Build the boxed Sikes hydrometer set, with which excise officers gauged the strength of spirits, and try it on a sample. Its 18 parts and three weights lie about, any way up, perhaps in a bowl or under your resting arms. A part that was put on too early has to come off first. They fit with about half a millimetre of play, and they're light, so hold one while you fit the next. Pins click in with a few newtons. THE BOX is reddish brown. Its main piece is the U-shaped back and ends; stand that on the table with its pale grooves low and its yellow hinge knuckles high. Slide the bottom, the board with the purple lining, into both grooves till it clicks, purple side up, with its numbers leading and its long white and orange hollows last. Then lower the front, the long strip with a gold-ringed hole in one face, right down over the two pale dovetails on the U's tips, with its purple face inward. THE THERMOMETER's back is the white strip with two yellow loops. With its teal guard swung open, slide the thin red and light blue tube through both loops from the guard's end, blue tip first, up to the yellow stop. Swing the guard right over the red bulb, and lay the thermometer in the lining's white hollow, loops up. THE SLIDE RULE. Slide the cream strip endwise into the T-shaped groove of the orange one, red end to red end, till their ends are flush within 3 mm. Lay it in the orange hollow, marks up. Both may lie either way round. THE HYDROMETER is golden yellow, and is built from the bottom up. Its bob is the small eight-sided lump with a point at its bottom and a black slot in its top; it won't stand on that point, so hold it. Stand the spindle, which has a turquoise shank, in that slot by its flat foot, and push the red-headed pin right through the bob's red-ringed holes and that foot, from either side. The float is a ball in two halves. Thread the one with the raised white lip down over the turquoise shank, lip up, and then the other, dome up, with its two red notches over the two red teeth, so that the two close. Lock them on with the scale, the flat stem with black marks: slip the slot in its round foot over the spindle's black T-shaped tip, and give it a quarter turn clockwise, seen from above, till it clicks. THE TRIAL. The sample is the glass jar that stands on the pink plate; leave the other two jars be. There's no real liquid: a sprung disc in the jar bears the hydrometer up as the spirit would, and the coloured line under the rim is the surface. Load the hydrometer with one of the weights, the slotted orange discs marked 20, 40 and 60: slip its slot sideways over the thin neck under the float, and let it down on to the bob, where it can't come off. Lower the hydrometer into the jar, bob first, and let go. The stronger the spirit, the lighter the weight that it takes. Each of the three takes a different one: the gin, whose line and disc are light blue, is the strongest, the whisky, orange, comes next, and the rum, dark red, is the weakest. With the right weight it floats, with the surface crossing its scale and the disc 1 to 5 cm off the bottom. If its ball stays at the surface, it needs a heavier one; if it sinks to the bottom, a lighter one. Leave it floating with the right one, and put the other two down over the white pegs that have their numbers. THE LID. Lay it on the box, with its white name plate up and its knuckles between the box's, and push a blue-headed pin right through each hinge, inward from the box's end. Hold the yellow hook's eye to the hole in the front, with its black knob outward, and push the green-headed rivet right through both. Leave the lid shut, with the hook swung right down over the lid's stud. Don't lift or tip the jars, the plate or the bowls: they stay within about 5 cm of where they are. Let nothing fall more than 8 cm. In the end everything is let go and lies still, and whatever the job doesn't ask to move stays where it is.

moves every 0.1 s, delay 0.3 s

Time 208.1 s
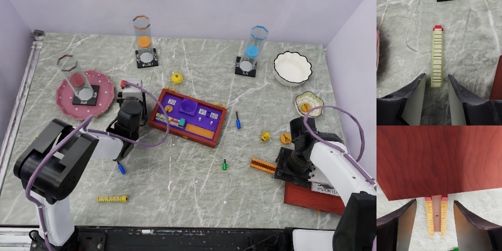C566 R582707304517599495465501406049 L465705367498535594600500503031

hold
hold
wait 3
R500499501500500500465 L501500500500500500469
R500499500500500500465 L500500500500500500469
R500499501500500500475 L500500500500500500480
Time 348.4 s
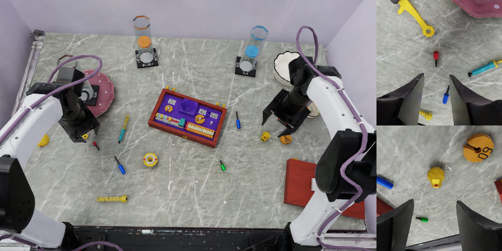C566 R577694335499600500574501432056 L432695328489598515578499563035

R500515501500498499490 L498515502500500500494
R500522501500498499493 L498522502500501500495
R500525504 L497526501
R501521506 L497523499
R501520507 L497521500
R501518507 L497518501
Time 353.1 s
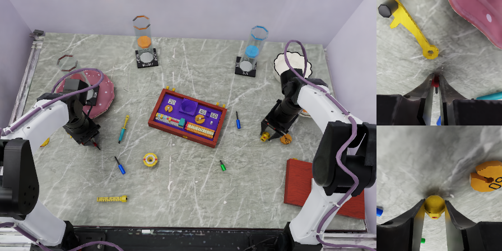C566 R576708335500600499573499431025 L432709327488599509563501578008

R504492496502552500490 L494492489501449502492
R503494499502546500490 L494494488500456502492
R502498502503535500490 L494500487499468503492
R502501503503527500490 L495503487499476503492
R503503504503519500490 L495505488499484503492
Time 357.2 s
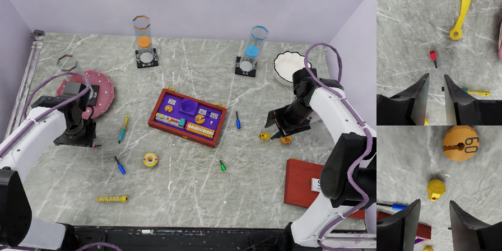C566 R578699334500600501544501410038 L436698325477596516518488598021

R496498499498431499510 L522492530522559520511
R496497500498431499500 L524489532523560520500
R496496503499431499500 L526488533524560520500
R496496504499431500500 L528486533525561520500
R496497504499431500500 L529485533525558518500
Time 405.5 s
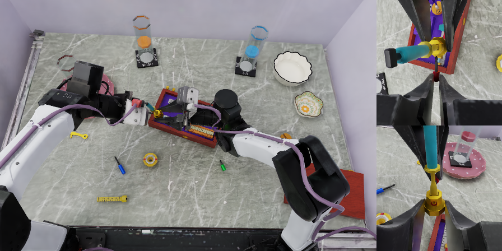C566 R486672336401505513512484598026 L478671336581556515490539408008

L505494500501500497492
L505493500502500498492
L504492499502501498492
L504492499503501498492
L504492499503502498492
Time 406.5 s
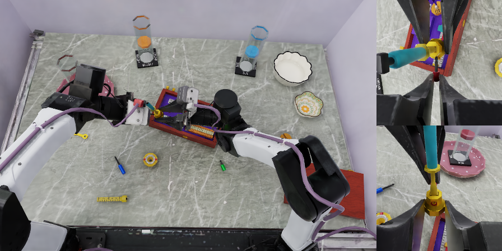C566 R486672336401505514513484598026 L479672337582555517493538408008

L504495499
L504496499
L504496499
L504496499
L504496499
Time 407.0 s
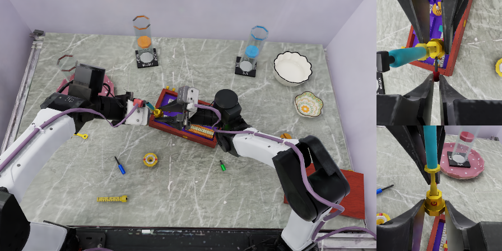C566 R486671336401504513512483598026 L479672337582555517493538408008

L503496499
L503496499
L503496499
L503497499
L503497499
L503497499
L503497499
L500496500501500498492
L497496501
L497496501
L495496501501499498492
L494496501
L494496501
L494496501
L494497502
L494497502
L494498502
R500502501 L493502502500497502492
R501504501 L493504503500497502492
R501504501 L493504503500497503492
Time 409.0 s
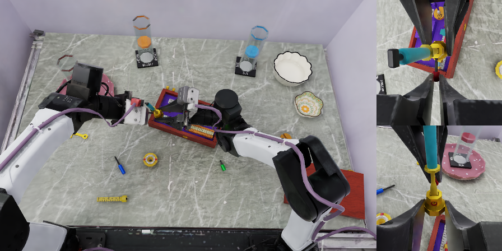C566 R485671335401504512511483598026 L479670336584552516493539408008

R501504501 L494504502500497503492
R501504501 L495504501500497503492
R501504501 L495504501500497503492
R501505502 L496504502500497503492
R502504502 L497504502500498502492
R502504503 L497504503
R502504503 L496504503
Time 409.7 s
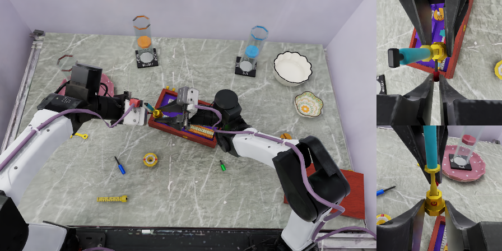C566 R485671335401503512511482598026 L479669336584552517494539408008

R502503502 L497503503
R501503501 L498503503
L498502502
L499501502
L499501501
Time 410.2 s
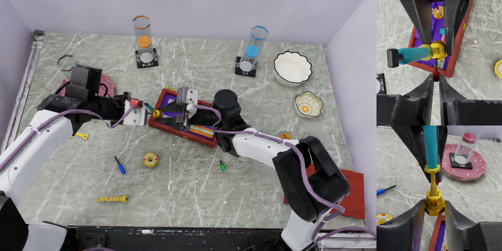C566 R485671335401504512511484598026 L478670336583553517494539408008

hold
hold
hold
R499496500 L500502499
R499494501503498502490 L500504498
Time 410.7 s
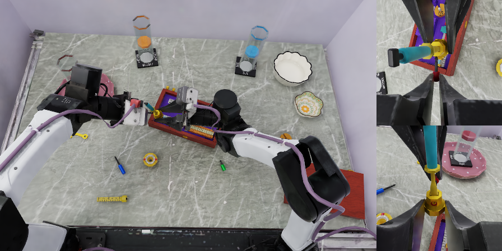C566 R486673335401506513512485598026 L478670337583553519494541409008

R499493501503499502490 L500505497497500500492
R498492501503499502490 L500504497497500500492
R498492501503499502490 L500504497497500500492
R498491501503499502490 L500505497497500500492
R498492501503499502490 L500504497497500501492
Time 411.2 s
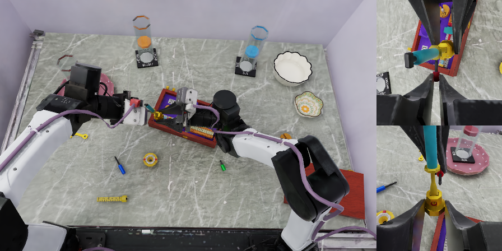C566 R486674335401507513512487598026 L478669337583552519495542409008

R499493501502499502490 L500505498497500501492
R499494500 L499504498
R499495500 L500503499
R499497501 L500503500
R499497501 L500502500
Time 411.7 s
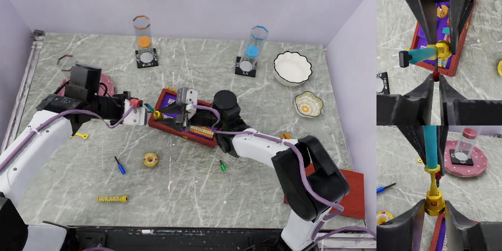C566 R485673335401505513512484598026 L478670337583553518494541409008

R499497501 L500503500
R499496501 L500504500
R499495501 L501504499499500500492
R499495501 L503505497498501500492
R499495501 L502505497
R499495501 L502505498
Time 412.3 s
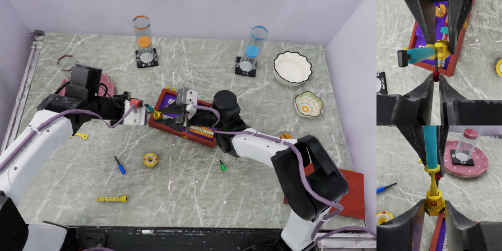C566 R485673335401505512511485598026 L478670336583553518494540408008

R499495501 L501504498
R499495501 L501504498
R499495502 L501504498
R500495501 L501504498
R500495501 L501504498
R500496501 L500505498
R500496501 L500504498
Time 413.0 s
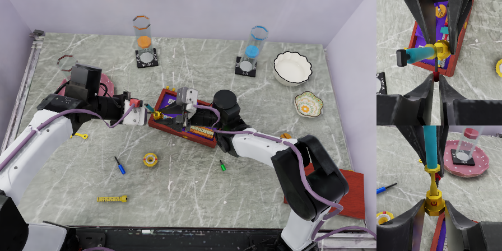C566 R485673335401506512511486598026 L478670337583553518494540408008

R500496501 L500504498
R499496501 L500504498
R499496501 L500503498
R499496501 L498501500
R500496501 L495499501500499501492
R500496501 L494498501503499500492
R500496501 L493496501505498500492
R500496501 L494498499513497499492
R500497501 L496501497520496498493
R500497501 L495502498526495497493
R503510496497500497490 L495488511535493496492
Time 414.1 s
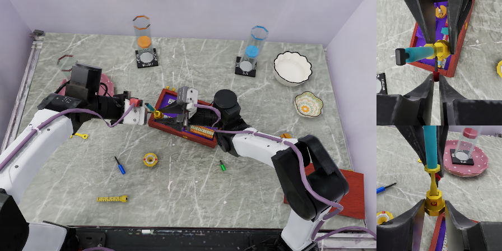C566 R486673336401505512511486598026 L478670337584552518495541409008

R504520494493500495490 L499472521540494495492
R504521493492500495490 L500466524539494495492
R504521494492500495490 L503464524534495495492
R504520494493500495490 L503465522528495496492
R503514496495500496490 L505466519522496496492
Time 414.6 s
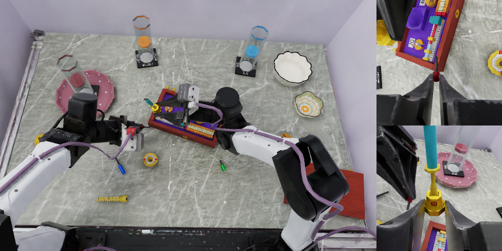C566 R485667337401500513512478597026 L475681331583546531499556417008

R501508498497500498490 L506466516519497497492
R500502499 L504468514516497497492
L502472511514498498492
L500474510512497498492
L499475510512498498492
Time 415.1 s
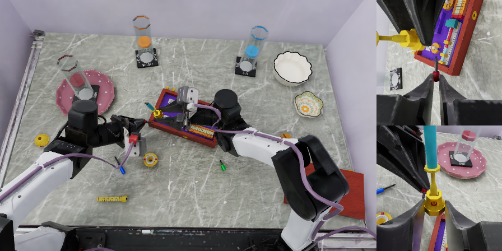C566 R486672336401505512512485598026 L477679333584540538502566425008

L499474509512498498492
L500474509512498498492
L499476508511498498492
L500482507509499498492
L500491505505499499492
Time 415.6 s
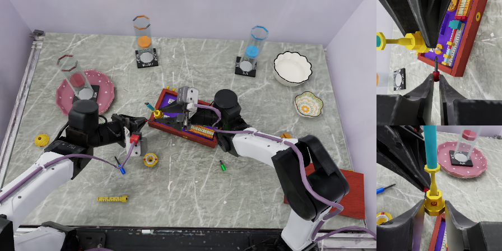C566 R486672336401505512512485598026 L477677334583538540503569427008

L500498502
hold
L500503500
L500502499
L501502499
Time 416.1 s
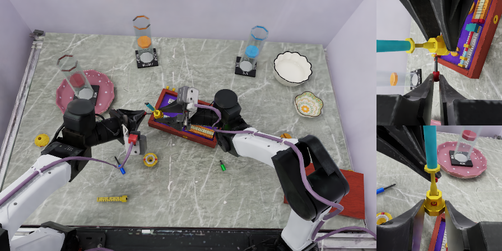C566 R486672336401505512512485598026 L477672336583533544505575434008

L501502499
L500502499
L500502500
hold
hold
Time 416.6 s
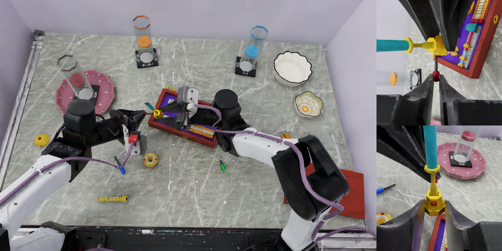C566 R486672336401504512512484598026 L477672336583533544505575434008

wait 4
L500500501
L499498502
L499498502
L499497502
L500496503
L500496503
L500495503
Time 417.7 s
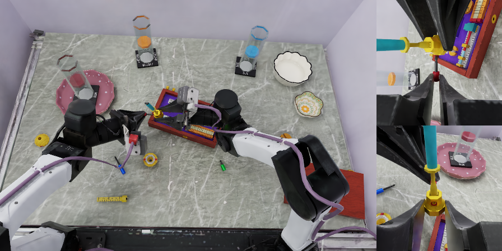C566 R486672336401504512512484598026 L477673336583534544505574433008

L500494503
L500494502
L501493502
L501495502
L501496501
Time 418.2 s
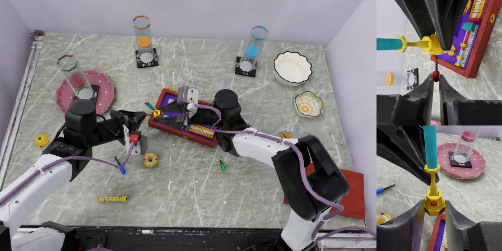C566 R486672336401504512512484598026 L477673336583535543505573432008

L500498500
hold
hold
L502498498501501499492
L504497497
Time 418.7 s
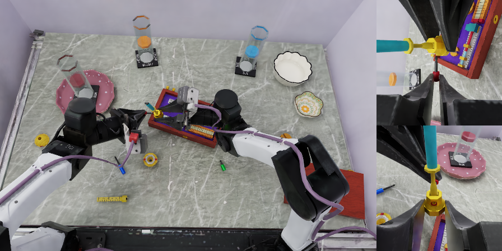C566 R486672336401504512512484598026 L478672337583534543505574433008

L504497497
L503497498
L502497499
L502497499
L502497499
L502497499
L502497499
L501497499
L501497499
L500498499
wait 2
L500503499
L500503499
L500504499
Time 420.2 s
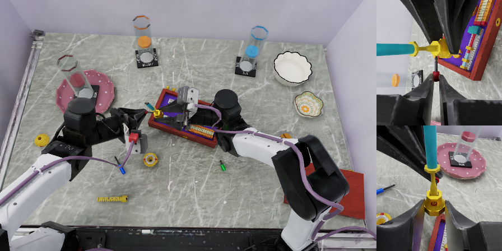C566 R486672336401504512512484598026 L478670337584532544506575434008

L500504499
L499503499
L499503499
L499503499
L499502500
L499502500
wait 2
L499501501
L498502501
L498502501
L498502501
L499502501
L499502501
L502501500
L506501499500502501492
L507500499
L506499500501502500492
L506498500
L505498500
L505498500
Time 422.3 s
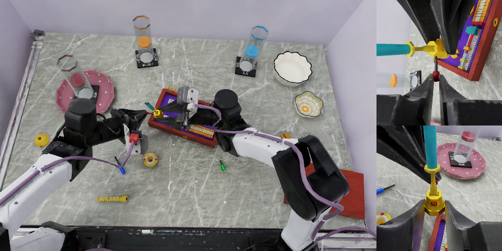C566 R486672336401504512512484598026 L478671336584533543505574433008

L505498500
L505498500
L505498500
L504498500
L503498500
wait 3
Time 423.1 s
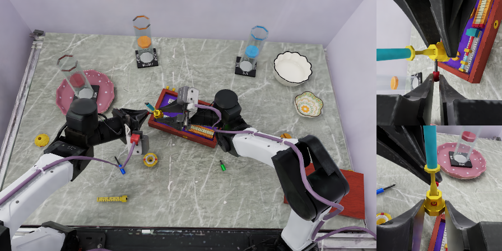C566 R486672336401504512511484598026 L479671336585532543505575434008

L503499500
L504499499
L506498499
L507497499
L506498500
R500499502 L507497500
R500499502 L507497500
R500499502 L507497499499500500492
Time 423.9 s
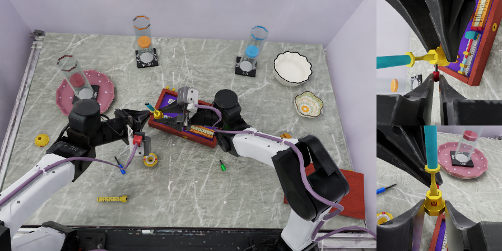C566 R486672335401505512511485598026 L481671336585532542504575434008

R498499500 L509495498499502499492
R496500498500499500490 L510493496500504498492
R495500496 L513491494500505497492
R494501495 L515489492501507496492
R494501495 L515489492501507496492
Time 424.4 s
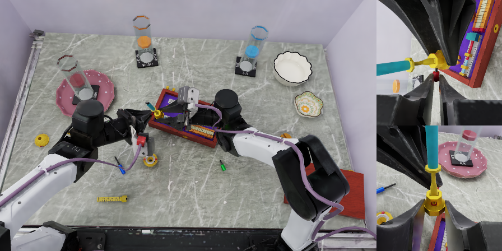C566 R486672336401505512512485598026 L482671336584533543503576435008

R494501495 L514489492500507496492
R495501495 L514489492501507496492
R494500495 L514489492501507496492
R496500496 L512491493500506497492
R497500498 L509492495500504497492
R499499499501500500490 L507494496499503498492
R500499500 L505495498499502498492
R500499501 L504495498
L503496498
R500499501 L502497499499501498492
L503497499
L503497499
L502497499
L503497499
L503497499
L503497499
L502497499
L502497499
L502497499
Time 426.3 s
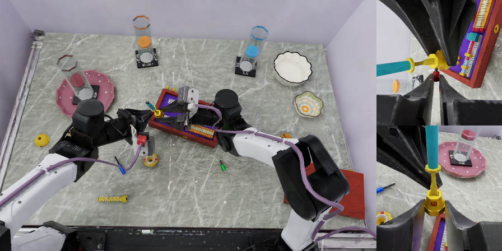C566 R486672336401505513512484598026 L482671336584533543504576435008

L502497499
L502497499
L502497499
L502498499
L502498499
L501498499
L501498499
L501498499
L501498499
L501498499
L503499499
L505499498500500500492
R498500499 L510495496501503499492
R496501496499499500490 L514491493502506498492
R494502495 L519487490503508497492
R493503493499498499490 L523483488504511495492
R493503493 L523484488504511496492
R493503494 L521484488504510496492
R493504494 L519486489504509496492
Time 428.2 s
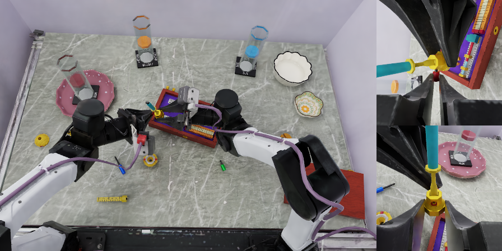C566 R486672336401505512511484598026 L483670336584532543504575434008

R493504494 L519486489504509496492
R493504494 L519486489504509496492
R495503496 L515489492503507497492
R496502497499500500490 L512491494502506498492
R498502498 L509493495502504498492
R498502499 L507494496502503499492
R500501501 L505496498501502499492
L504497498
R501501502 L502499499500500500492
R501501502500501500490 L500500500
R501501502 L500501500
R501501502
R501501502
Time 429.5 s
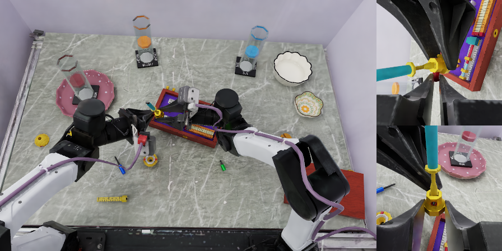C566 R486672336401504512511484598026 L484670336585532542504575434008

R501501501
R501501501
R501501502
R501501501
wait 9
R507501506500503500490 L500501500500499501514
R514500512499505500490 L500501500500499501514
R531499525499509500490 L499501500500499501513
R546498532499512500490 L492503506500495502500
R560496540499514500490 L479501507500491503500
R566496542499516500490 L470499505500490503500
R561497537499514500490 L463501494494489507500
R555500532498512499490 L458507483488489512500
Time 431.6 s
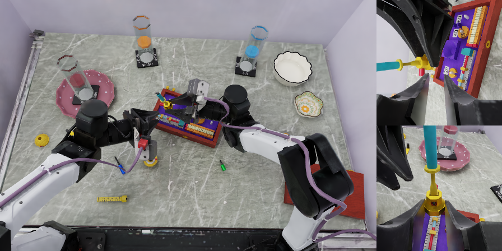C566 R498671347404504526525483595025 L487669332589530535501575434021

R540501521497508499490 L472529472474487521500
R529501514497504499490 L486546468463486530500
R516500507498501500490 L492559469454482537500
R509498504 L492571464448479542500
R503497500 L481572465449477543540
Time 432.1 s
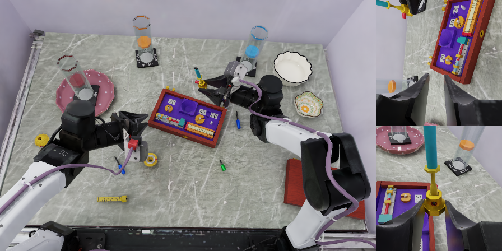C566 R521670361412504547545483588026 L481667327583542537499567426021

R500498498499497500490 L474565466454477542540
R499499497499497500490 L470547471466480535537
R499500497499496500490 L471532476475484529510
R499500497499496500490 L473520482484488522507
R499500497499496500490 L476513488489491518500
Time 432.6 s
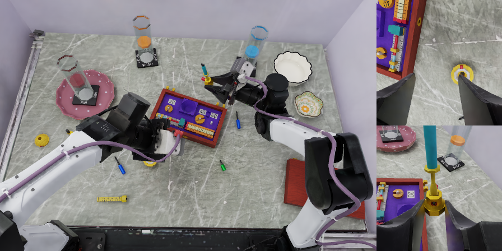C566 R523670363412504548547483587026 L487687317554584509492516402062

R499500497498497500490 L479510493493493515500
R499501497498497500490 L481507495496495513500
R498502497498497500490 L482505498498496511500
R499501497 L482504499500497510500
L483504500500497510500
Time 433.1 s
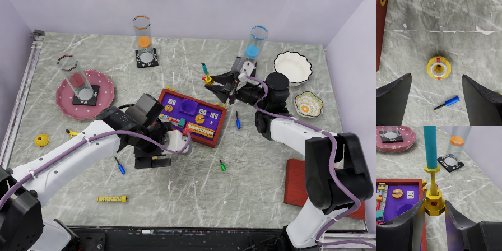C566 R523669363412504547546484587026 L485691312543590500498501400069

L483504500501498509500
L485503501501498508500
L488503501501498506500
L492502501501499504500
L496501501
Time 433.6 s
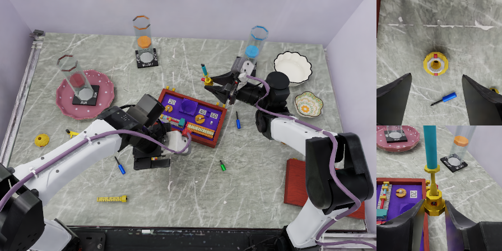C566 R522669362411505545544484588026 L482691312538592500500500400069

L498500501
hold
hold
hold
L501507501499501499494
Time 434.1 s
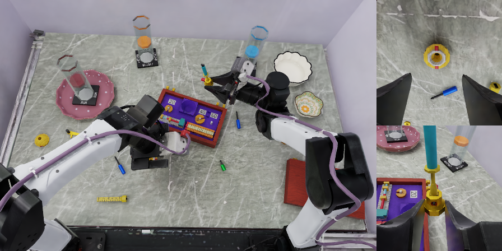C566 R522669362411505545544484588026 L480692312534594501501501400069

L501515502499501500494
L503523501499502500495
L506527499
L505524498
L504520500
L505517501
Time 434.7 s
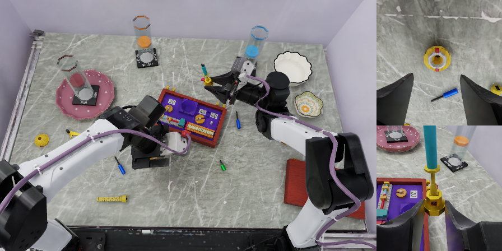C566 R522669362411505545544485588026 L480696312533594500501500400064

L505517500
L504517499
L504517498
L504516498
L504515497
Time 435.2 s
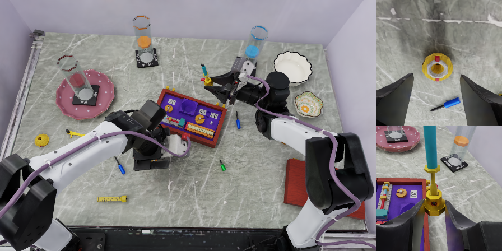C566 R522669362411505545544485588026 L481701313533594500501500400064

L504514497
L503511497
L503509497
L502508497
L502507496
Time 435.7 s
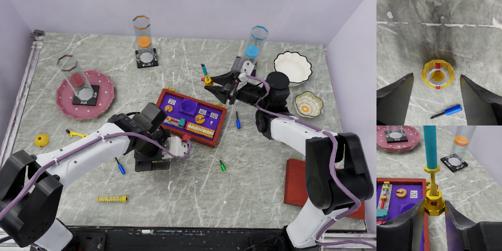C566 R522669362411505545544485588026 L481704313534594501500500400064

L502507496
L501507496
L501507496
L501504498
L501502499
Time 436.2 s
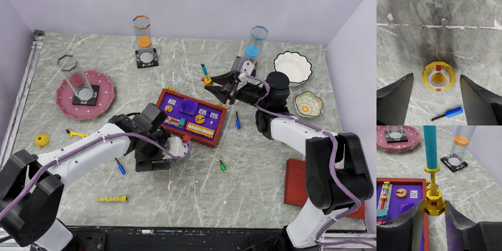C566 R522669362411505545544485588026 L482705313534594501500501400064

hold
hold
L501499499499501499465
L501499499499501499465
L500499499499501499474
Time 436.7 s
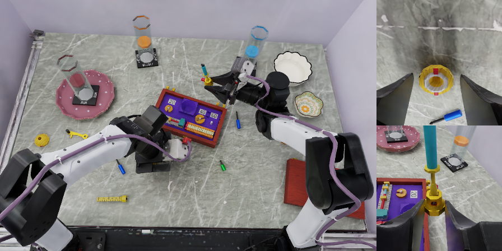C566 R522669362411505545544485588026 L482706312534594500500501400064

L500499499499501499486
L500499499499500500486
L500499500500500500486
hold
hold
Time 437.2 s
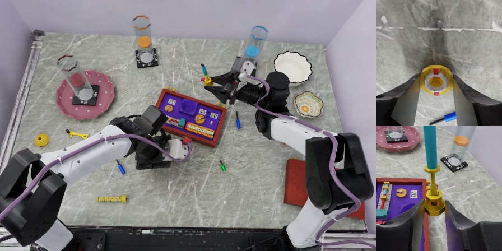C566 R522669362411505545544485588026 L482706312534594500500500400043

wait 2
R493504492500498499490 L498492501
R487508483499495499490 L497485501
R474518462498489498490 L498467502
R463526444498484497490 L500449503
R452529429499479497490 L503430507504500494490
R449524423501476498490 L503420507506500490490
R451519425503475499490 L502414506507501486490
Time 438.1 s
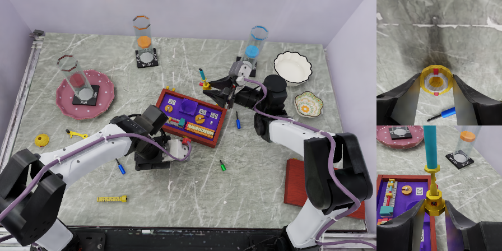C566 R518676355409509541540490591026 L481702311532595497499497400043

R454517428504476500490 L501412506507501484490
R463512442505480500490 L502416506506501483490
R472512453504484500490 L503421505506502483490
R483510470503489500490 L505449501504502487490
R490509480502492500490 L506474499502502491490
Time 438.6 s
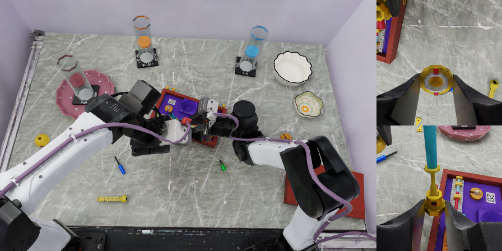C566 R498687328402513513513494599026 L485672316548588506499507400043

R494506487502495500490 L505494497501501495490
R496504490502496501490 L504500500501501496490
R497503491502496501490 L503500501501500497490
R498503491502496500490 L503498502502500497490
R498503491501496500490 L504495504503500497490
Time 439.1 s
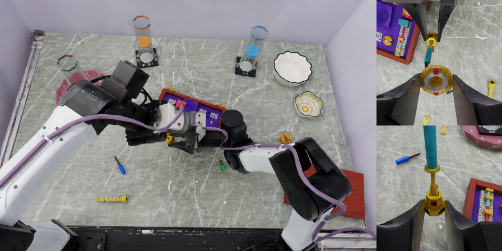C566 R494689322401513507506493600026 L486661317556582506498509400043

R498503491501496500490 L503495504503500497490
R498503492501497500490 L503495504503500497490
R499503494 L503495504503500497490
R500501497 L503496503503500497490
L502496502502500498490
